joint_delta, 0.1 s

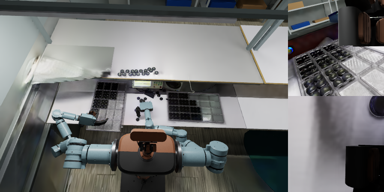R joints 137 -118 -6 40 -16 -64 -86, 439 30 29, -36 4 -93, -88 31 35, 144, tips -81 -43 124, -125 -204 92, -100 -217 87, -14 -81 62, 5 -92 53. L joints -92 -51 -126 81 -103 -131 -17, 357 428 129, 92 4 -38, 2 -100 -4, 147, tips -81 47 121, -118 210 87, -92 222 82, -12 83 61, 8 92 53. Camera -141 30 1339, 50 -1 -87, 2 -100 2

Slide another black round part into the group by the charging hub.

R500504503521500484491499t501501500i500500500l500500500 L502503499496500499505500m500500500
